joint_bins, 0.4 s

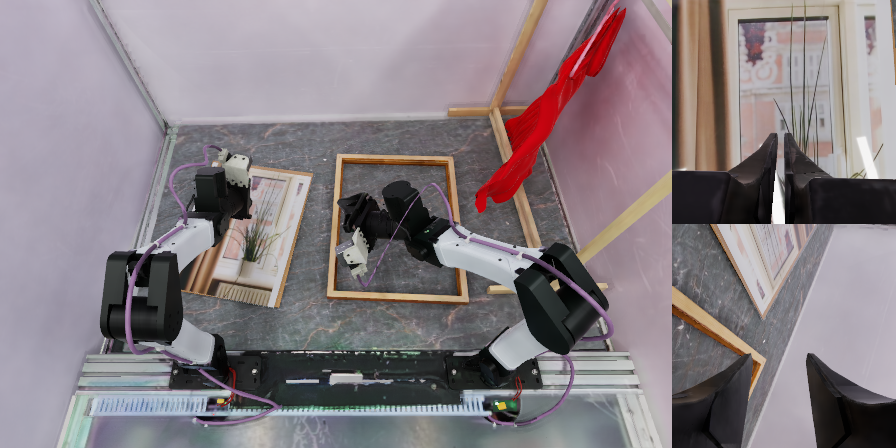R joints 39 88 50 9 -26 -97, 325 16 158, 33 83 -45, 28 36 89, 42. L joints -3 88 45 6 8 7, 404 264 87, 78 -19 -59, -24 -97 -1, 6. Camera -163 10 952, 50 3 -87, 0 -100 -3

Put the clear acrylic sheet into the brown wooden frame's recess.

138 158 145 125 134 109 121 169 145 148 104 164 168 0
